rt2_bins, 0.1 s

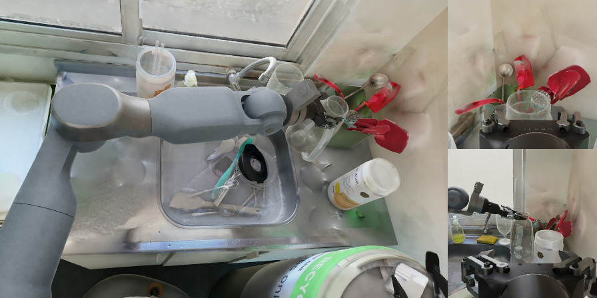R 299 -452 278, 89 37 -26, 38 -92 0, 103. L 695 -285 202, 58 -74 -34, -79 -62 0, 69. Camera 128 53 834, 46 -10 -88, 26 -94 24

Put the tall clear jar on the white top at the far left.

0 128 128 128 128 128 128 0 127 129 131 128 128 128 187
